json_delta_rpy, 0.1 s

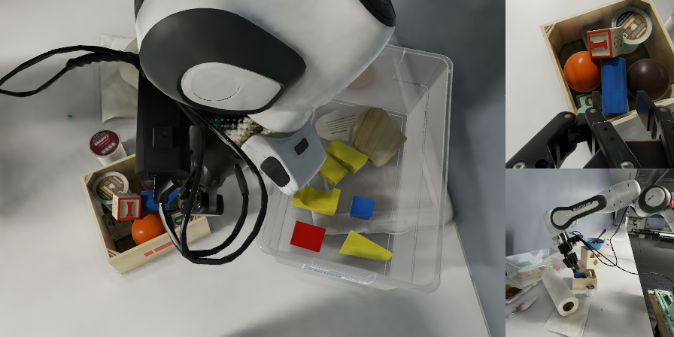R 583 12 77, -51 -2 -86, -3 100 0, 40. Camera 659 -220 570, 4 46 -89, 100 -8 0

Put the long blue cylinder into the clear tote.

{"arm": {"position": {"x": -1.4, "y": -0.1, "z": -1.7}}}
